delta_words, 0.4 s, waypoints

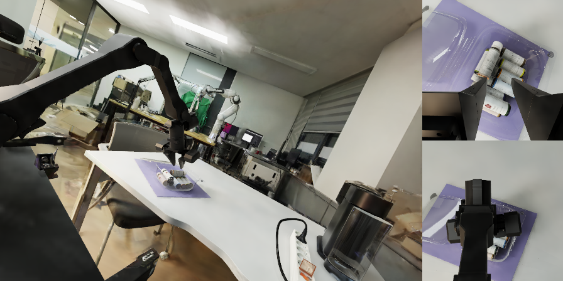R -61 220 714, 30 87 39, 90 -13 -42, 35. Camera 305, 4 9 99, 92 -39 0

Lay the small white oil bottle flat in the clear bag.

R left 5 down 3 near 35 tipnear 11 ccw 23 tipright 1 open 1
